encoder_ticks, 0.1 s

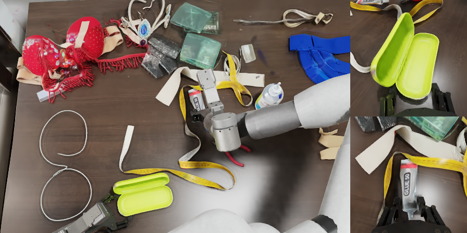R joints 75 53 -118 -114 122 -11 -59, 407 -232 52, 52 -11 -85, -21 -98 0, 34. L joints 9 46 25 -96 -11 -4 -55, 270 103 15, 7 -84 -53, -100 -9 0, 65. Camera 112 19 1125, 28 -15 -95, -48 -88 0
2896,2651,701,756,3433,1927,1381,34,2156,2575,2333,956,1924,2001,1424,65

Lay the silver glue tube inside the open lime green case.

2873,2626,696,800,3428,1917,1401,33,2156,2575,2333,956,1924,2001,1424,48
